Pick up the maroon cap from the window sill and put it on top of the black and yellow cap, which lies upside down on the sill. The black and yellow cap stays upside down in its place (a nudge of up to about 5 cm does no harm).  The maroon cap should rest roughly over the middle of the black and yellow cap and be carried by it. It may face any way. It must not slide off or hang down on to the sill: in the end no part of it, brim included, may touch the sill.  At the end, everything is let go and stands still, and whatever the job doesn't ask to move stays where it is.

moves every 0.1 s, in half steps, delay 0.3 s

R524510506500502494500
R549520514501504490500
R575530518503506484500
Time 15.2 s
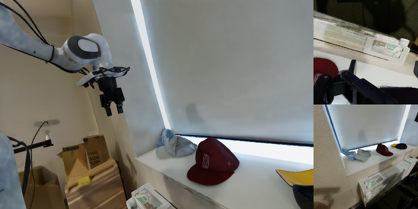C498 R454498392498600502425497566086e383422294

R593538519501510482500
R595540517501510482500
R597540517502510480500
R597540519502512480500
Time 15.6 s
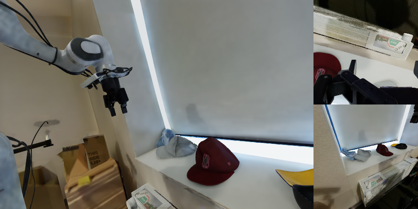C498 R458499394501600504425498566086e384422295

R599540520502512478500
R599540520502512478500
R599538520502512478500
R599538522502512480500
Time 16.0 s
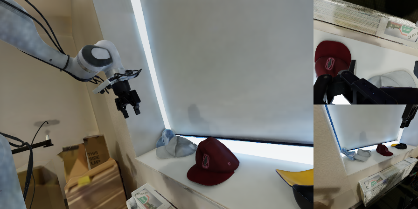C498 R473505397511599505428504569086e388419303

R599536522502512480500
R600534526502512478500
R602532528502510478500
R602532530502510478500
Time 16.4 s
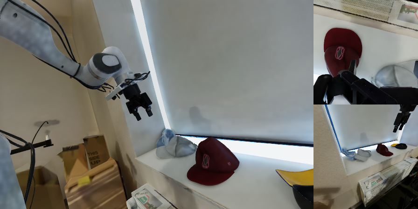C498 R486511400522597506432510573086e394417309

R604534530502510480500
R604534530502512480500
R604536530502512480500
R604538532501510482500
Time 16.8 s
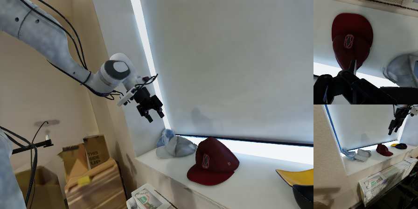C498 R500516403532595507437516576086e401417317

R602540532503510482500
R602542532503508484500
R602544532503508484500
R602546530503508486500
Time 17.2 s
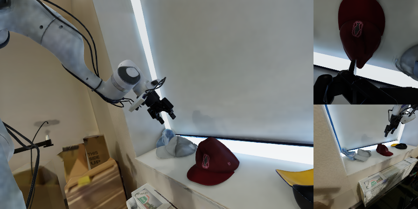C498 R513522406541591506442521579086e410418325

R576532524503506490500
R577536522501504492500
R581538522501504492500
R585540520503504490500
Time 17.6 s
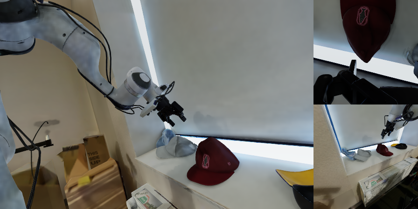C498 R526529410547588505446524581086e421421332

R573536518503504492500
R565536517502502494500
R557530516
R551524514
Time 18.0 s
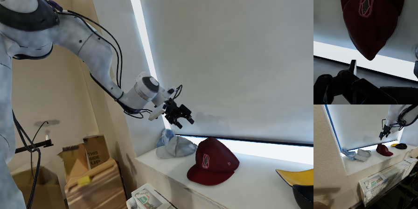C498 R535534412549587505448525582086e428424337

R547520512
R541518509
R538514507
R534512507
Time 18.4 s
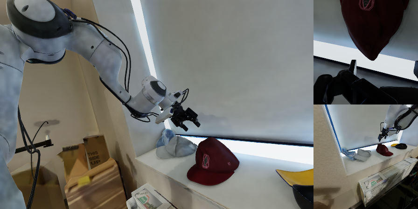C498 R541539414550587505448525582086e434428341

R532510504
R530510504
R528510504
R524506504
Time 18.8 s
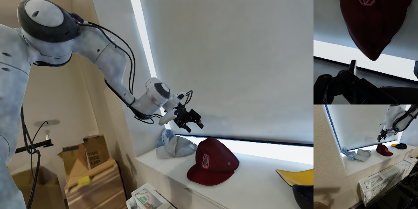C498 R545542415550586505449525582086e438431343

R520502502
R516498501
R514496501
R512496499
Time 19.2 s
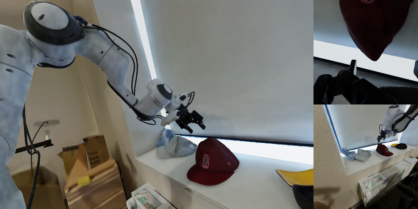C498 R547544415550586505449525582086e439432344

R510498499
R508500499
hold
hold
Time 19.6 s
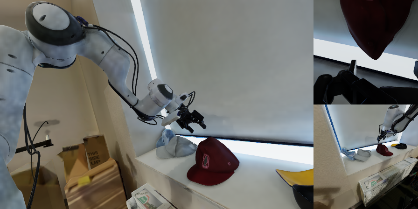C498 R548544415551586505449525582086e440432345

hold
hold
hold
R518518501500502498500
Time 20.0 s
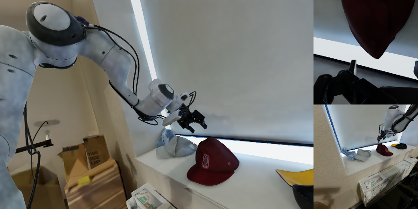C498 R549544415551586505449526582086e440433345

R538536503
R552554504
R554562506
R550560508
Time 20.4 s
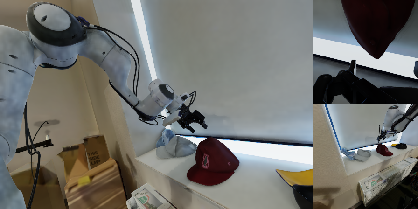C498 R550544415552585505449526582086e441434345

R541550509
R533538509
R527528508
R522522506
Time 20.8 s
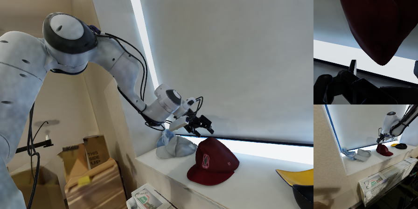C498 R556553415552585505450526583086e447439349

R518518503
R516516501
R516516501
R516516501
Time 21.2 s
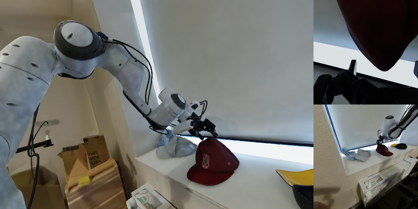C498 R559557416552585505450526583086e450443351

R514514501
R510508501
R506504500
R504500500
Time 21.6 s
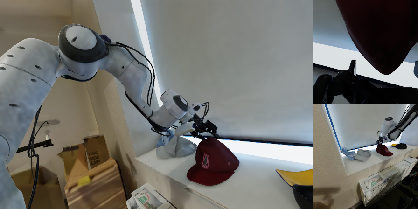C498 R561560416552585505450526583086e452445352

hold
hold
hold
hold
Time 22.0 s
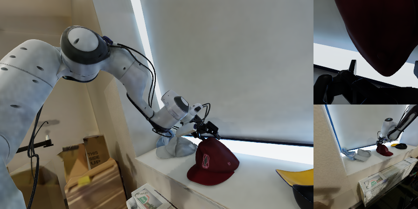C498 R562561416552585505450526583086e453446352

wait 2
R500500502500500500460
R500502504500500500460
R500502504500500500460
R500502504500500500460
R500500504500500500460
R500500502500500500460
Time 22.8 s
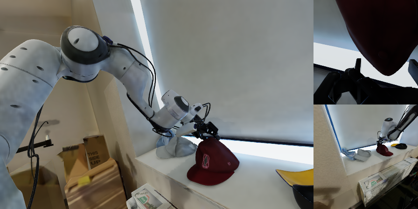C498 R562561416552585505450526583068e453446352

R498504502500500502460
R496506500498500502460
R494506500498500502460
R494506500498500502460
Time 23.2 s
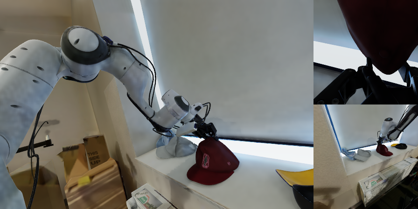C498 R563560417553585505450526583042e453446352

R494506500498500502460
R494506500498500502460
R494506500
R494506500
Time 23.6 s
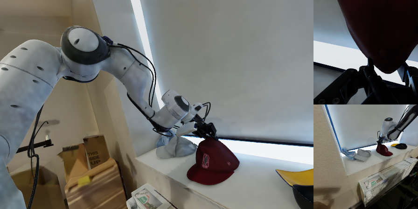C498 R563560417553585505450526583040e453446352

R494506500
R494506500
R496506498
R496506498
R496506498
R496506498
R496500498
R496494498
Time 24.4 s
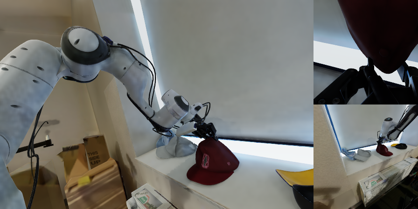C498 R563560417553585505450526583040e453446352

R496488498
R496482498
R496470498
R496456498
R498426496
R500396496
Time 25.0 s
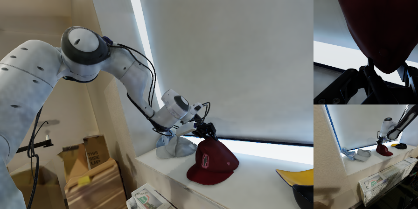C498 R562560417552585504450527582039e452446352

R507364492
R507342488
R507370484
R505406484
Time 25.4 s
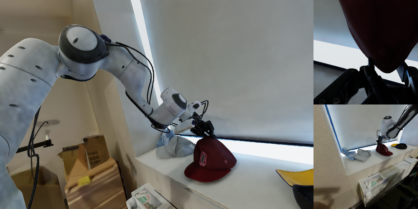C498 R561556418551586503450527582039e451444351

R503442484
R503464486
R503470486
R501470486
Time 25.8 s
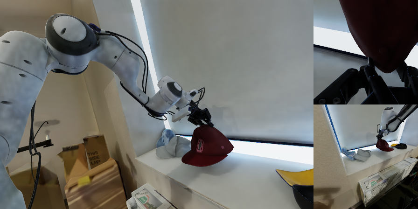C498 R562542418552586503450527582038e447439348

R499474490
R496482496
R496492502
R498500504
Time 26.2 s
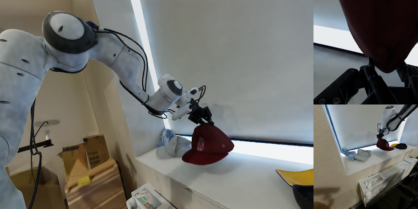C498 R563540417552586504450527582038e447438347

R502504504
R504504504
R506504504
R506502504
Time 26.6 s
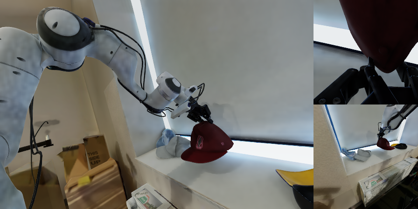C498 R562537416552585504450526582038e445436345

R506502504
R506504502
R506504502
R504504502
R504504500
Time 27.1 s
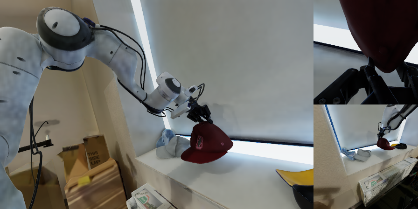C498 R562537416552585504450526582038e445436345

R504502500
R506500500
R504498500
R504498500
R504498502
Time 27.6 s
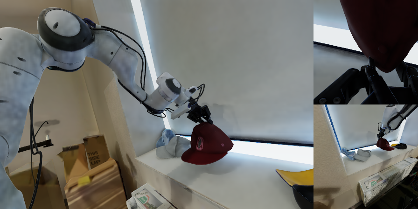C498 R562538416552585505449526582036e446437346

R504498502
R504498502
hold
hold
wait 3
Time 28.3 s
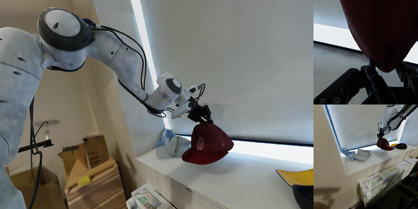C498 R562538416552585505450526582036e446437346

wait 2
R514500473500504500490
R528500448500510502490
R542500425498514502490
R549500413498514502490
R549500411498514502490
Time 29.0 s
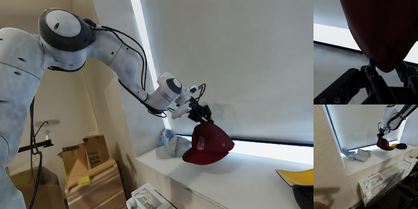C498 R563538415552585504451526583036e446437345

R535500434498510502469
R535500436498512502474
R535502434498512502484
R542504425496514502493
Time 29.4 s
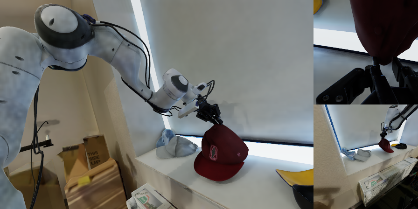C498 R570538403552585500457526586021e448437343

R500500500500500500500
R500500500500500500500
R491500515
R494500506
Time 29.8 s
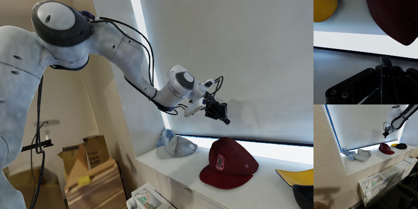C498 R576537394553585497463527589000e449437342

R496502500
R496502500
R496502500
R483514511494498502540
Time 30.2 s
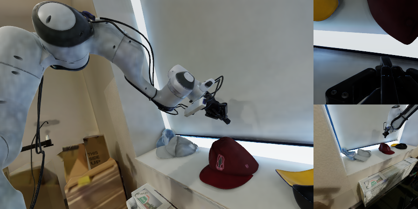C498 R576537395553585497462527589000e449438342

R470526524486496503540
R459538535478492504540
R453544537471492506540
R457544535472494504540
R464544531472496502540
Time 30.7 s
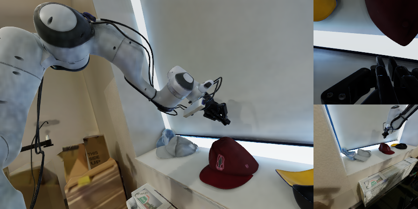C498 R574538397552585496460528587017e449438343

R484552521474496500540
R503562510478498498536
R524566496484500497526
R537564487488504495517
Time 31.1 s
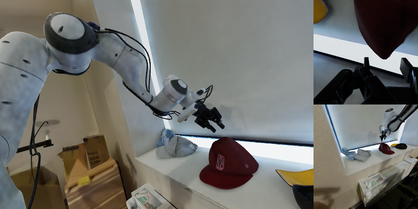C498 R567544403549586490454536581051e448439348

R541554483492504495508
R539544487496504496500
R535534493498502494500
R528526496
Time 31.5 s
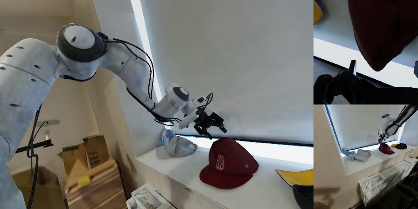C498 R567555404548586484452541577087e451445352

R524520498
R522518498
R520516496
R520518496
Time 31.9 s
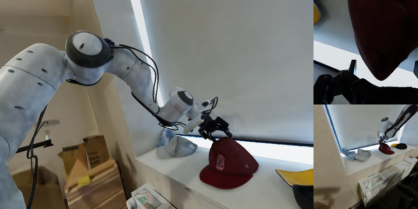C498 R571560403548586482452543577086e454449354

R520518496
R518516495
R516510497
R514506499
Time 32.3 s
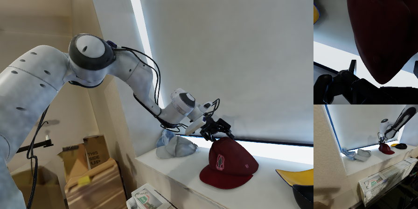C498 R572562402549586482453543577086e455451355

R512502499
R510500499
R508502499
R506502498
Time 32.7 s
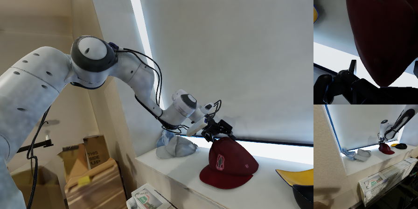C498 R573564402549586482453543577086e456453355

R504502498
hold
hold
hold
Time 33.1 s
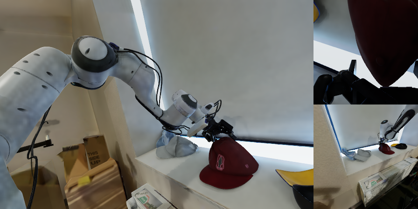C498 R574564402550585482454544577086e457453355

hold
hold
R498500502500500502460
R498498502500500502460
R498498500500500502460
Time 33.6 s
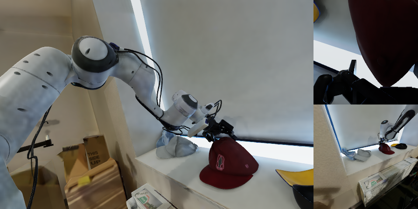C498 R575564402551584482454544577086e457453355

R498498498498500502460
R498498498498500502460
R496500496498500502460
R496500496498500502460
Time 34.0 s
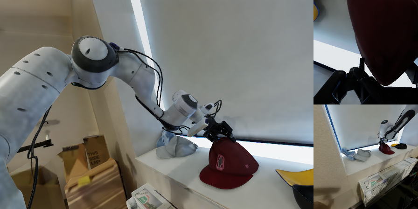C498 R575564402551585483454543577060e457453355

R496500496498500502460
R473502492498498502460
R447502490498494502490
R423502486498492502490
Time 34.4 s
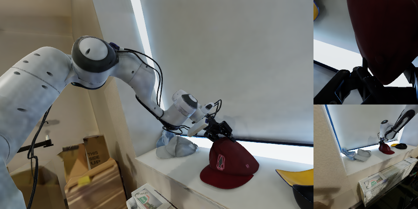C498 R575564402551584483454543577055e457453355

R399502482500490502490
R387504479500490502490
R382504475502490502490
R384506473502492502490
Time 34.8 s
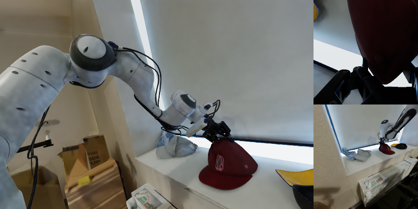C498 R572563402551584483452544576054e455451354

R392508472502492502490
R402508473502494502490
R424510476504496502460
R431510479504498502460
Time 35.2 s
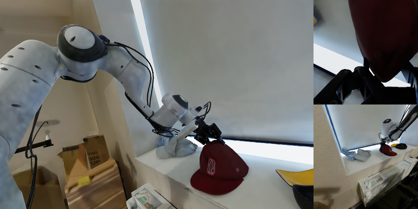C498 R560563401552584485448545573051e450444353

R439512481504498502460
R443512484
R445512486
R447514486504498500490
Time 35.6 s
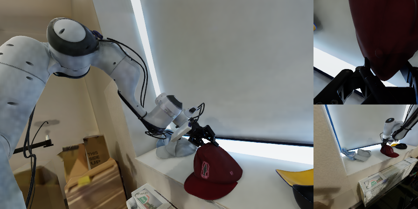C498 R553562400552584487446545571049e446440351

R449514486
R449514486
R451514486
R457516489
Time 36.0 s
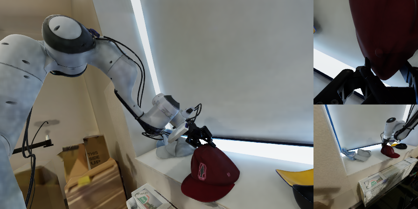C498 R549562399553584487445545570048e444438351

R463516489
R467516489
R469516490
R469516490
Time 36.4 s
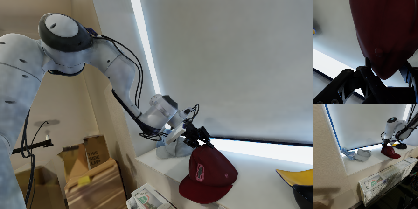C498 R547562399553584488445545570047e442437350

R473516492
R475516492
R477516492
R478516494
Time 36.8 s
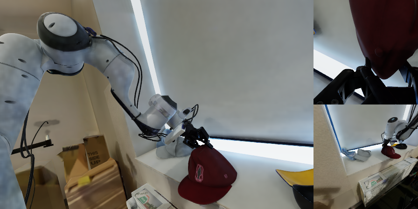C498 R546562398553584488445545570047e442436350

R478516494
R482516495
R482516495
R484516495
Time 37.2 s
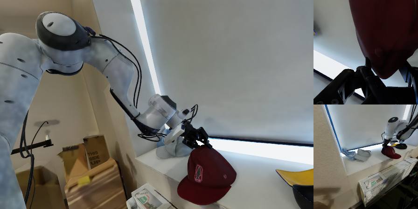C498 R545562398553584488445545570046e441436350

R484516495
R484516495
R484516495
R484516495
R484516495
R484516495
R484516495
R482514495502500504540
R482514495502500504540
R482514495502500504540
R486508499502500502532
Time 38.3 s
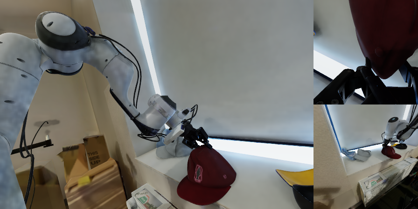C498 R545562398553584489445545570046e441436350

R498498504502502500522
R508490507502502498513
R505474510
R499464510
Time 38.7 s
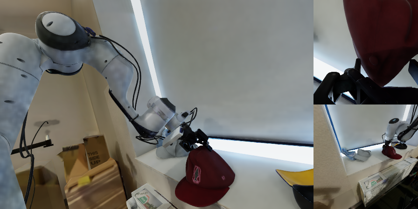C498 R542565396551585488443544570079e441436350

R487446511
R475436508
R454418503
R436406497494500500500
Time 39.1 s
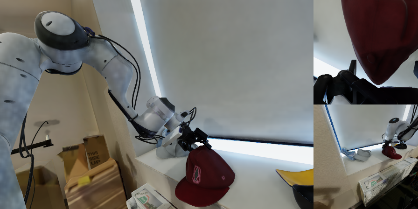C498 R541564398552585489444543571086e440435350

R419414480490498495500
R407426463486496493500
R411446453485496491500
R412460443483496487500
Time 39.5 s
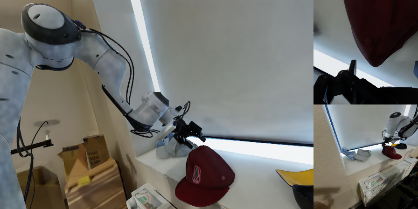C498 R537555401553584491445543571086e435430346

R414468437481496483500
R415472433481496481500
R415470433481496481500
R417468434483496481500
